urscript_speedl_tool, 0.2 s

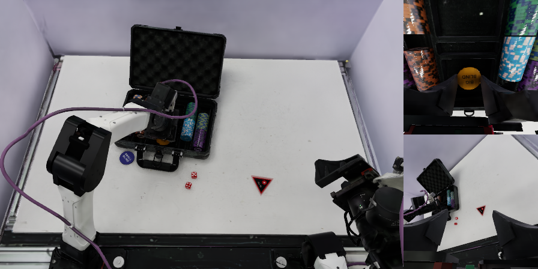R 305 651 299, 7 34 94, 77 58 -27, 91. L -113 924 557, 9 90 43, 99 -3 -16, 48. Camera 954, 1 85 52, 100 -1 0

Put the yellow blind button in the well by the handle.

speedl(in_tool([0.000, 0.000, 0.000, 0.00, 0.00, 0.00]), a=5) # right
rq_move(0) # right
speedl(in_tool([0.000, 0.000, 0.000, -0.01, -0.03, 0.00]), a=5) # left
rq_move(242) # left
